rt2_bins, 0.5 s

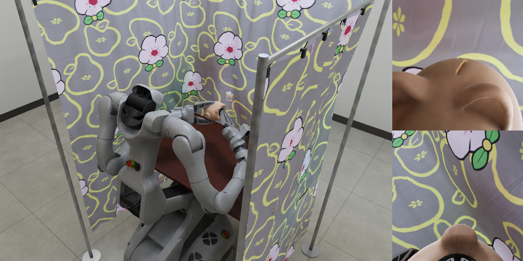R 491 -45 284, 47 80 37, 80 -21 -57, 1. L 469 11 274, 84 -54 -8, 19 15 97, 101. Camera -807 -933 1236, 63 53 -56, 64 -77 0

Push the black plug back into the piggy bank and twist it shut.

0 128 130 128 128 127 129 255 128 128 127 128 128 128 123
